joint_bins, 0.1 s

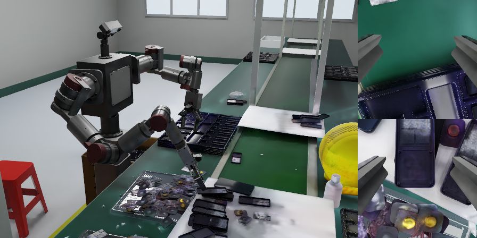R joints 150 -59 -93 -71 35 104 -12, 584 -358 60, 43 16 -89, 41 -91 3, 66. L joints 4 89 -31 -67 -81 100 28, 375 80 109, -7 -23 -97, -95 30 0, 70. Camera 937 -1617 820, -32 88 -34, 94 34 0

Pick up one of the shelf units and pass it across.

126 128 128 126 128 127 129 201 128 128 128 128 128 128 128 221
